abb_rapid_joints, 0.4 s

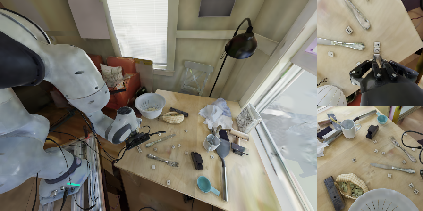R joints -6 18 1 -159 -36 178 -58, 351 20 24, 1 0 -100, -100 -1 -1, 17. Camera 330 -358 709, 35 64 -68, 87 -49 -2
MoveAbsJ [-5.6,18.0,0.6,-159.4,-36.2,177.7,-58.1], vmax, fine, tool0;
g_MoveTo 16.9;

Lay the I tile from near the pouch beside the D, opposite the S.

MoveAbsJ [-4.8,20.1,-0.9,-158.5,-36.8,178.8,-58.0], vmax, fine, tool0;
g_MoveTo 0.0;
